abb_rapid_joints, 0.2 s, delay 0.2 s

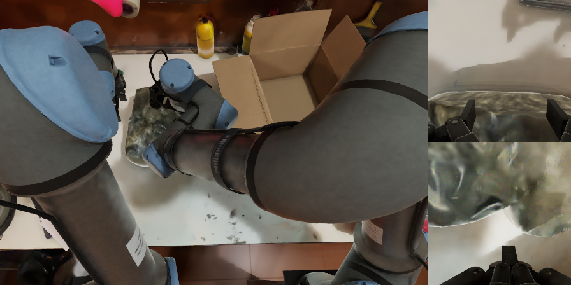R joints -42 -119 -110 -34 79 -23, 532 57 139, 22 -5 -97, 91 -34 23, 1. L joints -75 -118 -108 -45 92 -69, 575 291 132, -4 2 -100, 99 -11 -4, 76. Camera 72 8 908, 44 -3 -90, -2 -100 2
T_ROB_R: MoveAbsJ [-41.6,-119.2,-110.2,-34.0,78.9,-23.2], vmax, fine, tool0;
T_ROB_R: g_MoveTo 1.1;
T_ROB_L: MoveAbsJ [-74.5,-118.1,-108.5,-45.1,92.1,-68.8], vmax, fine, tool0;
T_ROB_L: g_MoveTo 75.9;

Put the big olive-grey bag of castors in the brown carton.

T_ROB_R: MoveAbsJ [-41.6,-121.6,-110.7,-31.4,78.8,-21.9], vmax, fine, tool0;
T_ROB_R: g_MoveTo 0.6;
T_ROB_L: MoveAbsJ [-74.4,-120.4,-108.8,-42.5,91.8,-68.5], vmax, fine, tool0;
T_ROB_L: g_MoveTo 76.4;
